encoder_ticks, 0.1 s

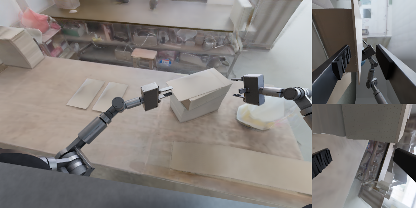R joints 143 -39 -130 -67 71 48 -110, 791 -384 235, 66 47 -58, 47 34 81, 96. L joints 62 93 -72 -70 -65 26 -27, 659 16 279, 53 -85 0, 0 0 100, 40. Torso joints 197. Base. Head 8 52. Camera 61 9 900, 62 9 -78, 14 -99 0
3671,1600,569,1284,2855,2597,794,96,2750,3108,1229,1255,1306,2348,1741,40,197,0,0,2048,2143,2635

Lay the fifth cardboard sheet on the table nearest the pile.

3671,1600,569,1284,2855,2597,794,96,2736,3110,1229,1282,1275,2348,1771,39,197,0,0,2048,2143,2634
